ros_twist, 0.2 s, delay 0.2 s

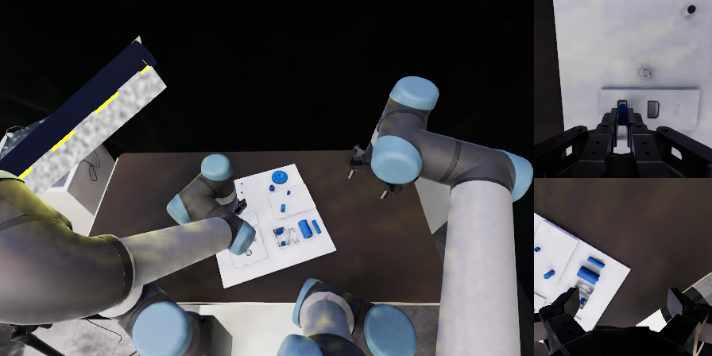R 329 -238 309, -1 3 -100, -65 -76 -1, 85. L 360 149 60, 0 0 -100, 32 -95 0, 8. Camera -87 9 934, 57 2 -82, 1 -100 -1

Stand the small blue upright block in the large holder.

right_twist: {linear: {x: 0.000, y: 0.000, z: 0.000}, angular: {x: 0.00, y: 0.00, z: 0.00}}
right_gripper: {position: 0.085}
left_twist: {linear: {x: -0.045, y: -0.264, z: 0.028}, angular: {x: 0.00, y: 0.00, z: 0.00}}
left_gripper: {position: 0.000}
